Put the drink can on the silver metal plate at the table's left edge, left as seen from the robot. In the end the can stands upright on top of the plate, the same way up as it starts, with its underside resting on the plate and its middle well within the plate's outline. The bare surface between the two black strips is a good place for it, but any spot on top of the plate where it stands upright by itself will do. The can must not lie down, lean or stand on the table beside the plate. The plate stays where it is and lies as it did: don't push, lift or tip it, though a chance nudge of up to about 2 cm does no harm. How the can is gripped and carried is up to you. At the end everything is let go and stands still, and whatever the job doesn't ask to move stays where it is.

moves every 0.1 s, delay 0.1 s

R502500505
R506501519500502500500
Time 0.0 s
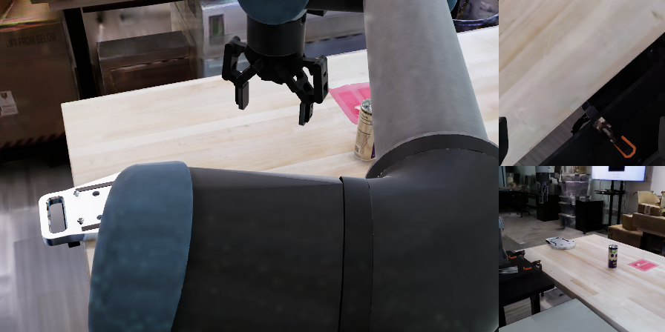C543 R507638422500600498591499458085

R514503541500504500500
R523508562500506500500
R533514579500507500500
R543523590501508500500
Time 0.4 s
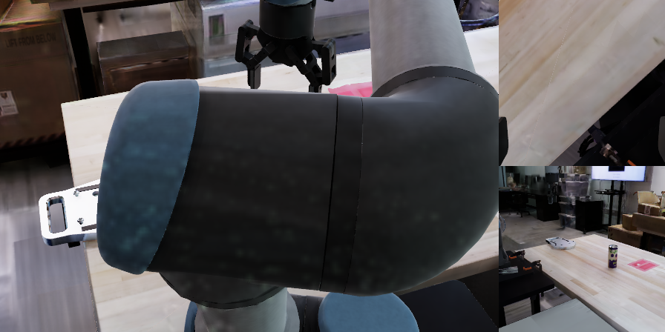C543 R512640438500600499589499454085

R552533597501509500500
R560545599501509500500
R566555596500509500500
R569564588500509500500
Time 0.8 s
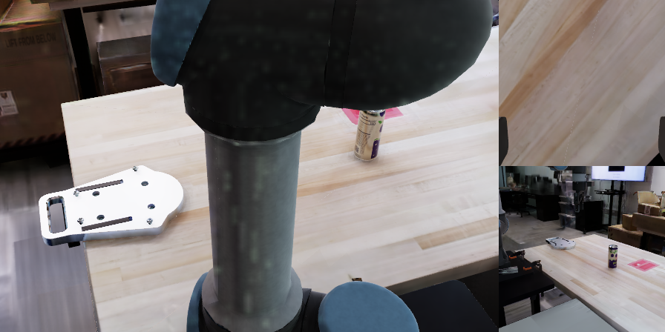C543 R532652473501600500583500444085

R568568576500509500500
R563568563500508500500
R555562548500507500500
R543551534500505501500
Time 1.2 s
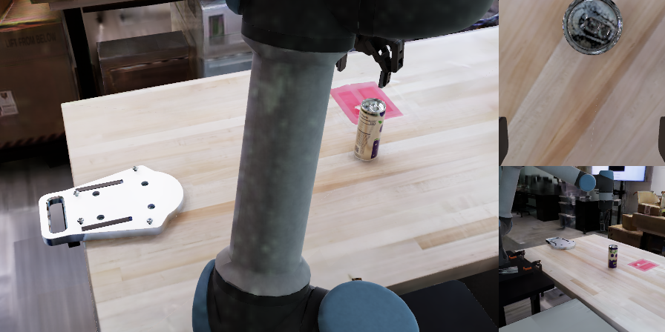C543 R556676500501600500577500436085

R527533519500503501500
R512516508
R503505501
R501502499
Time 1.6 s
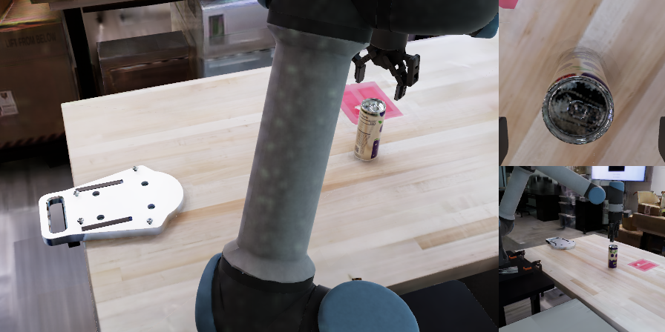C543 R565686507500600501574501433085

R501502499
R501502499
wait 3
R498506500
R497510500
R497514501
R497514500
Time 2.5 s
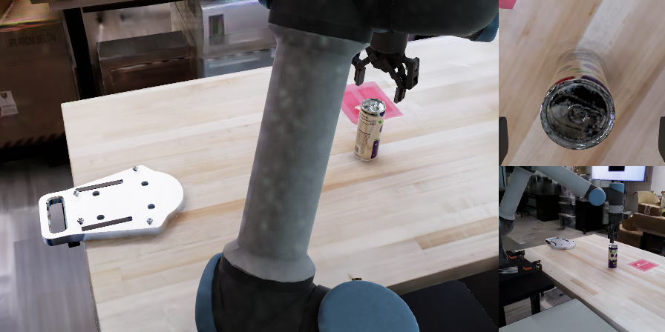C543 R565689507500600501574500433085

R497515500
R497515499
R497515500
R497515500
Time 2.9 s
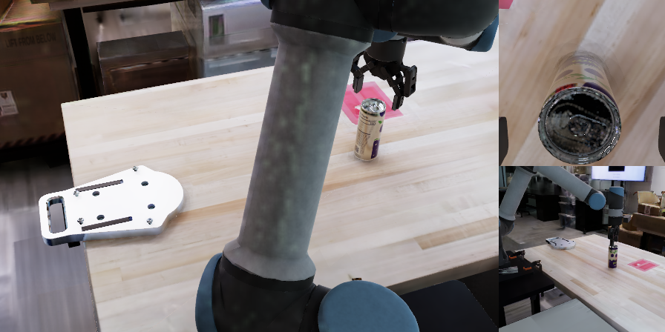C543 R565693507500600501574500433085

R497515499
R498516499
R498516499
R498515499
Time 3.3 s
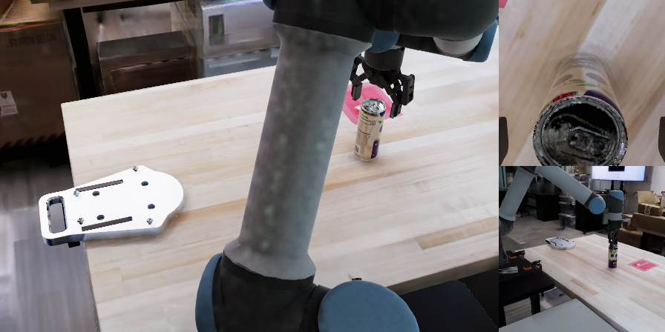C543 R564698507500600501574500433085

R498513499500500500487
R498511499500500500487
R498509499499500500479
R498507499499500500491
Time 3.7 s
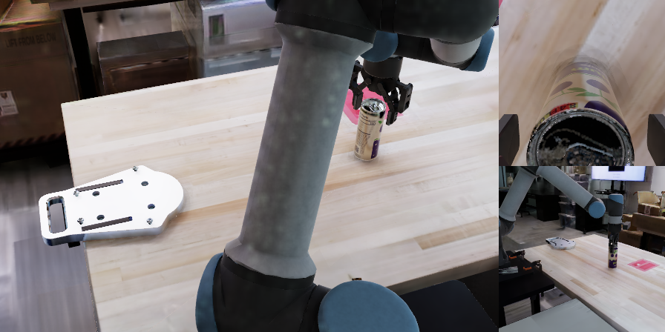C543 R564702507500600501574501433072

R498503499499500500486
R498499500500500500494
R498498499500500500490
R498497500
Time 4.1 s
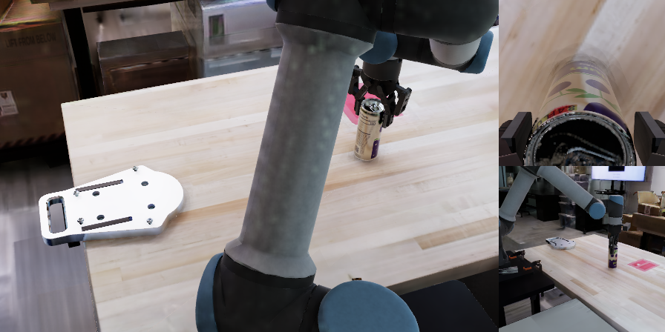C543 R564704507500600500574500433058

R498496500500500500491
R498495500500500500495
R499493500500500500486
R499492501501500499490
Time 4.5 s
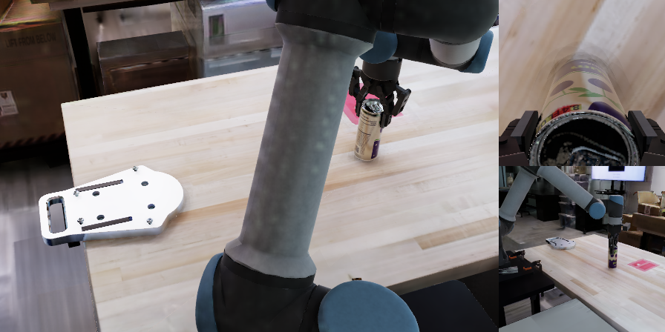C543 R564704507500600500574500433050

R499491501501500499460
R499490501501500499460
R499486501500500500460
R499483501
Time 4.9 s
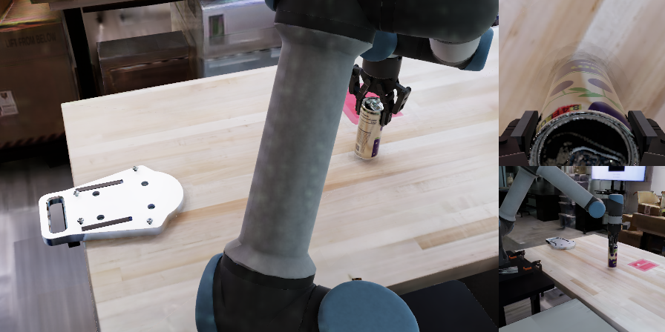C543 R564702507500600500574500433050

R499480502
R499480501
R497479501
R495479500
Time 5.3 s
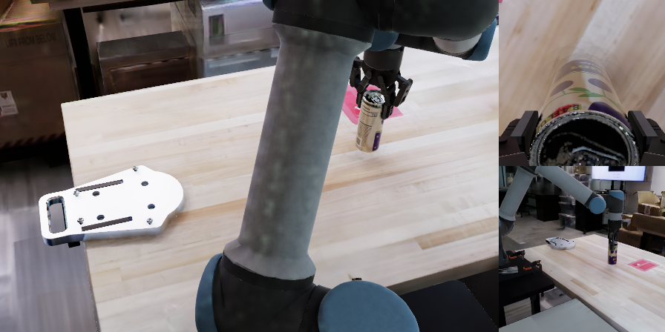C543 R564697507500600499574500433050

R493479500
R492480500
R494486500
R496491501
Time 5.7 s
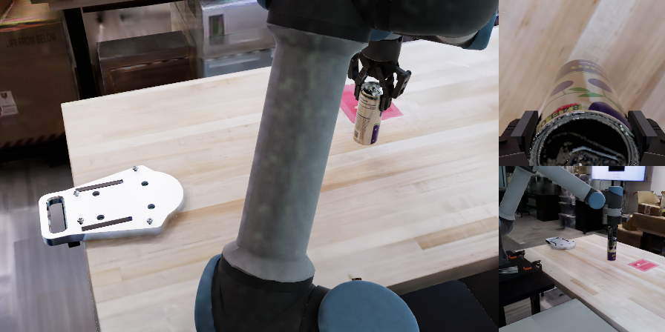C543 R562692506500600499574500433050

R499494501
R499494501
R499495501
R499496501
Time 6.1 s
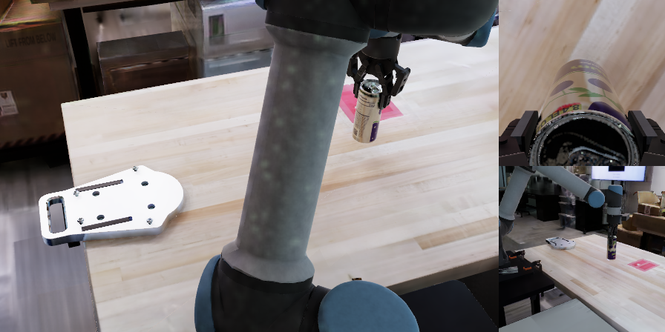C543 R561691506500600499574500433050

R499498501
hold
hold
hold
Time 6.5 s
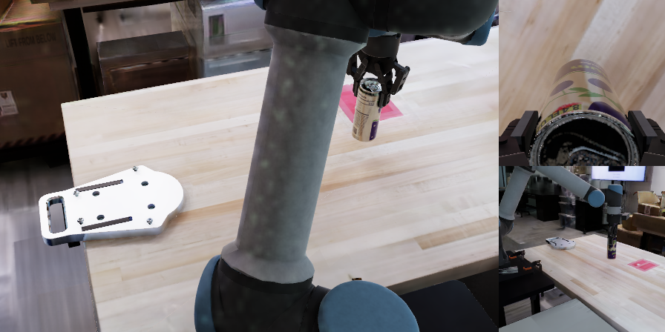C543 R561690506500600500574500433050

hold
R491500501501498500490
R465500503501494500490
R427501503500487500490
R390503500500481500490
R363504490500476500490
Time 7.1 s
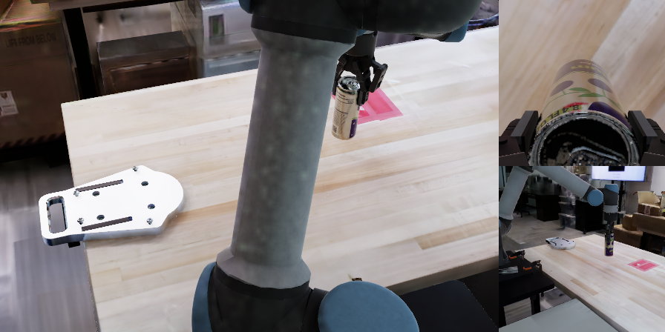C543 R545690508500600501580500441050

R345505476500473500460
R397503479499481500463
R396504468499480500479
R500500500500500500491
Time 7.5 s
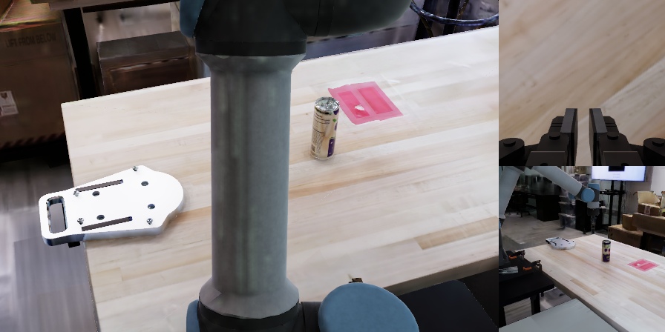C543 R499691502500600501594500466005

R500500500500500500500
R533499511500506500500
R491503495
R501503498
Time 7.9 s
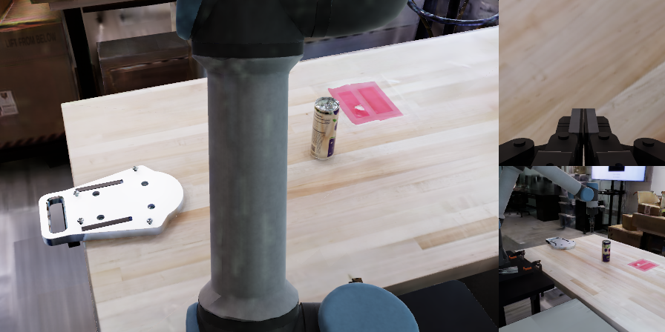C543 R497690502500600502594500467001

R501503498
R501500498499500500540
R501497498499500500540
R501497499499500500540
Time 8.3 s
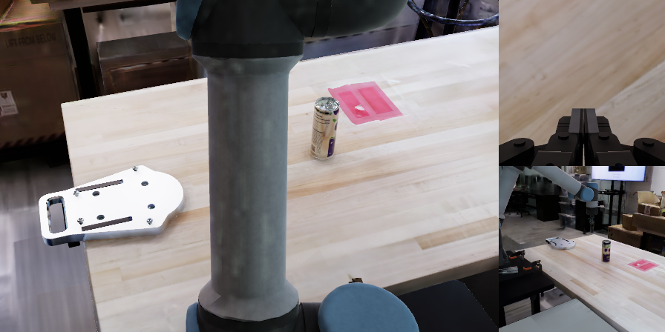C543 R497690502500600501594500467008

R501499500500500500540
R501501500500500500540
R501501499500500500540
R501501499500500500532
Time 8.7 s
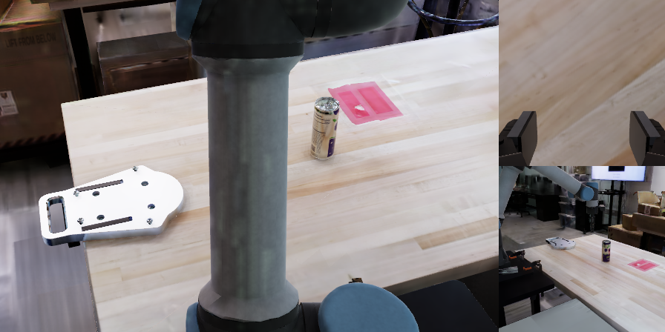C543 R497689502500600501594500467060

R501501499500500500519
R501502499500500500506
R500501499
hold
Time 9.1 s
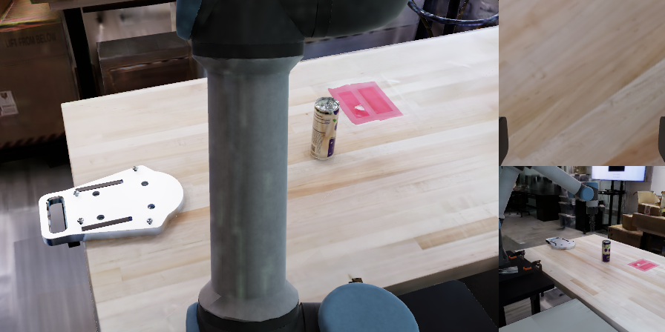C543 R497689502500600501594500467085

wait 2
R525500508499505500500
R582498523499515500500
R636497530499524500500
R603499520500518500500
R572500509500513500500
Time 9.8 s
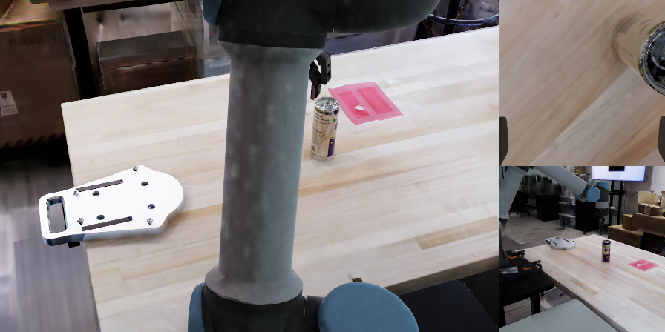C543 R527688508500600501587500450085

R526502503500505500500
R521501502500504500500
R500502501
R500502500
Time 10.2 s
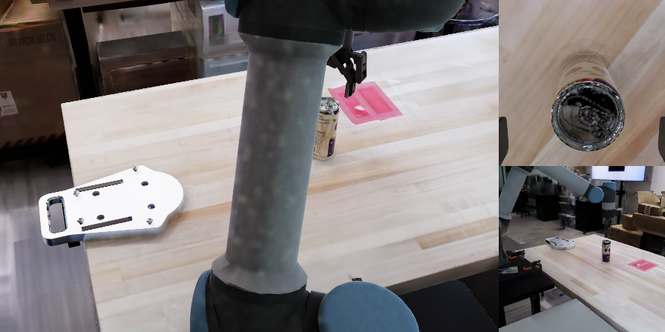C543 R540688510501600501583500443085

R500502501
R500502500
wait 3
R500506499
R500511497
R500515496
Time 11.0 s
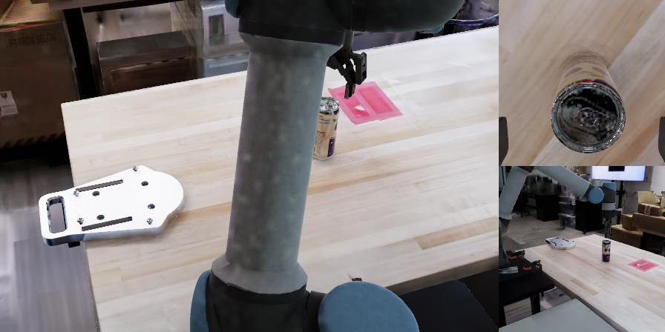C543 R539689510501600501583500443085

R501516496
R501516497
R501517498
R500517498
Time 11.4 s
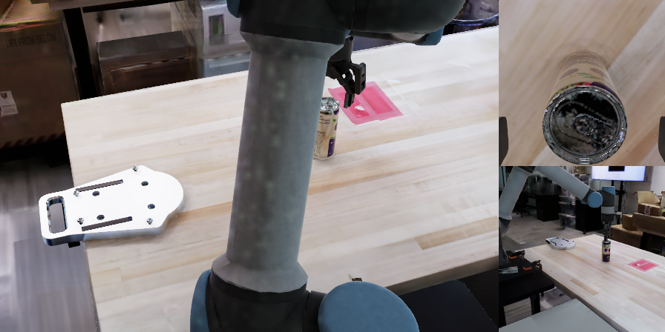C543 R540694509501600501582500443085

R500517499
R500517499
R500517499
R500515498499500500487
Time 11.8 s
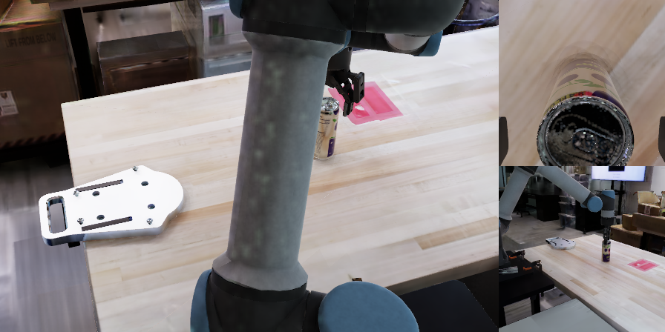C543 R540699509501600501582500443085

R500512498499500500487
R500509499499500500479
R500507499500500500491
R500503499500500500486
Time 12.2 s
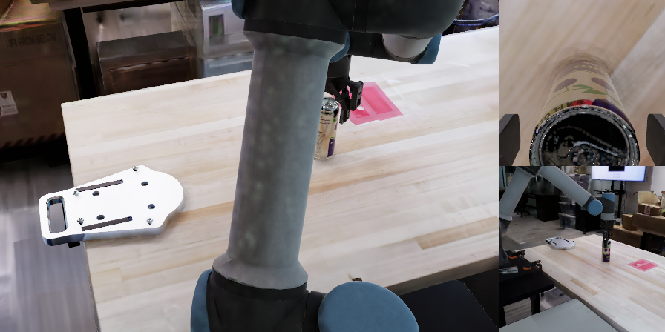C543 R540703508501600500582500443068

R500500499500500500494
R500498500500500501490
R500497500
R501496501500500500491
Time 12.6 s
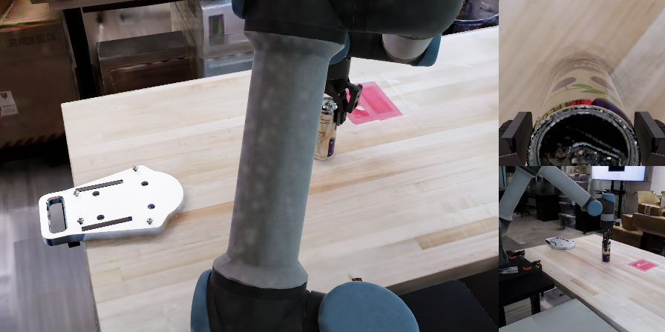C543 R540704508500600500582500443056

R501495501500500500495
R501494501500500500486
R500494500500500500490
R500492501501500499460
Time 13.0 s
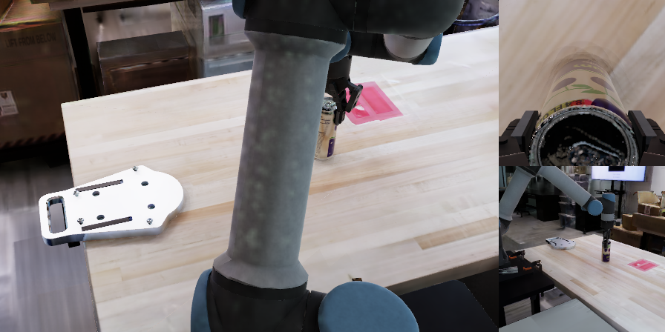C543 R540703508500600500582500443050

R500490501501500500460
R500486501501499500460
R500484501
R500481501
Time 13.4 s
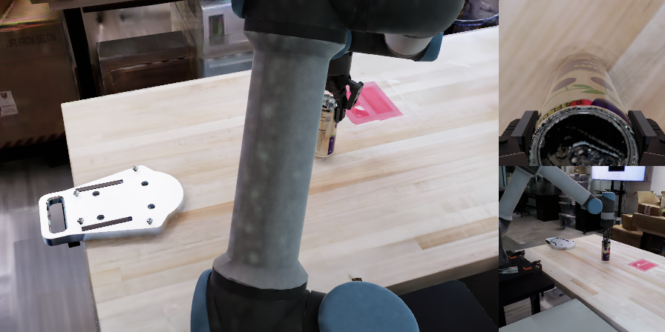C543 R540701508500600500583500444050

R499480502
R497479501
R496480500
R494481499
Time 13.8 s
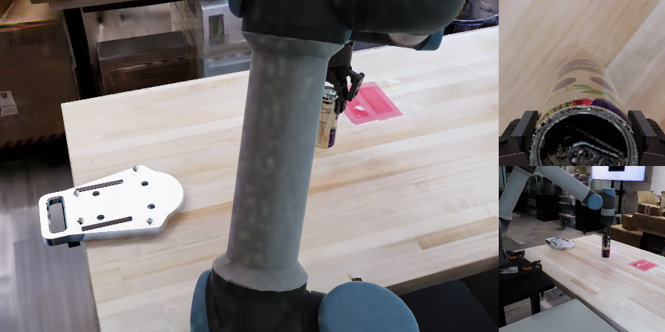C543 R539695508500600500583500444050

R492481498
R494486500
R497491500
R499495501
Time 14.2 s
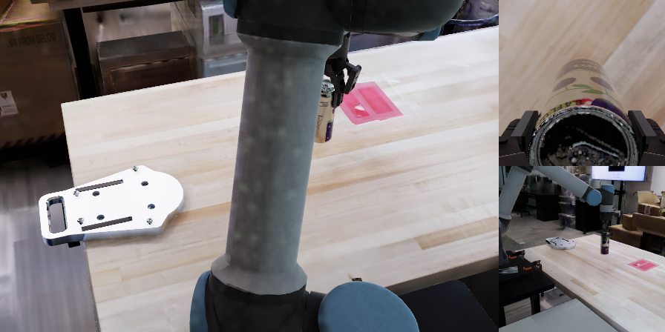C543 R537691507500600500583500444050

R499496501
R500496501
R500496501
R500497501
R500498500
R500499500
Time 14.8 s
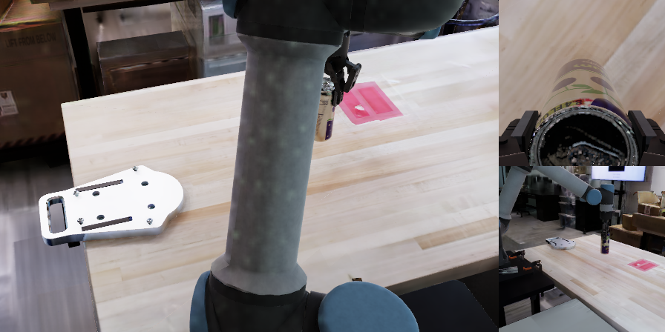C543 R537690507500600500583500444050

hold
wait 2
R487501499500498500490
R453501497500492500490
R405502489500484500490
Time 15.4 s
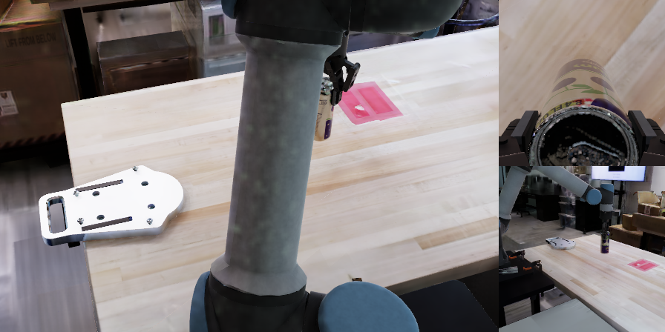C543 R534690507500600500584500445050

R364503475500476500490
R402503478500482500490
R393503466500480500490
R379503450500476500490
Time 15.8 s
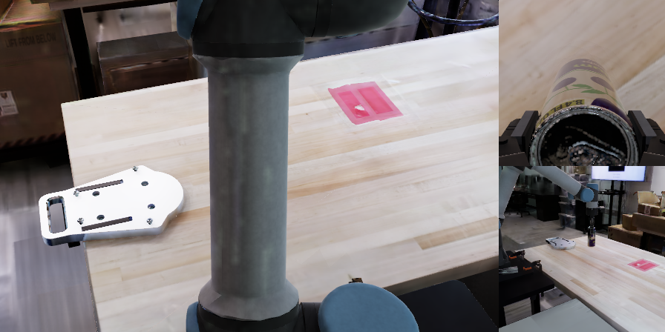C543 R496691501500600500594500467050

R392503454500479500490
R404502446500480500490
R410502439500481500490
R396503424500477500490
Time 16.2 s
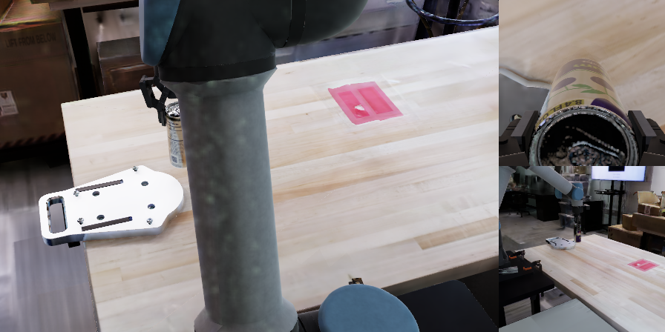C543 R458692483500600500600500492050

R436503447500485500490
R472502475500493500490
R493501493
hold
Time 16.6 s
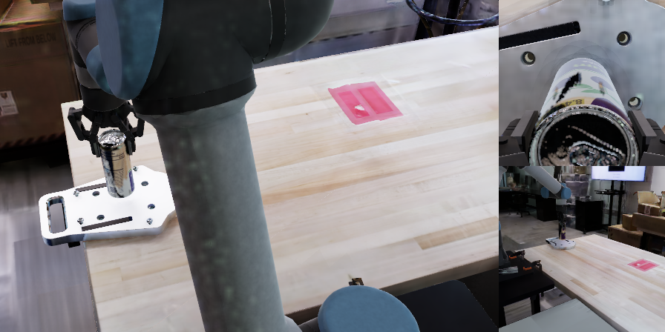C543 R436692466500600500599500510050

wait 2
R500502500
R501505500
R501506500
R501506499
R500506499
